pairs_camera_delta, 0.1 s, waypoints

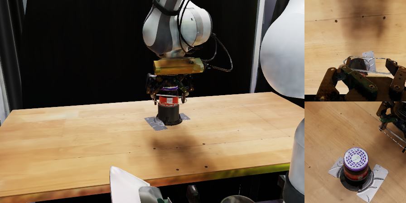R 56 5 935, 1 87 50, -99 6 -8, 83. Camera 435, -1 -94 -34

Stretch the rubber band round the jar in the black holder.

position x=+5 y=-40 z=+25 rotation rx=+4.4 ry=-0.6 rz=-0.5 grip=-1
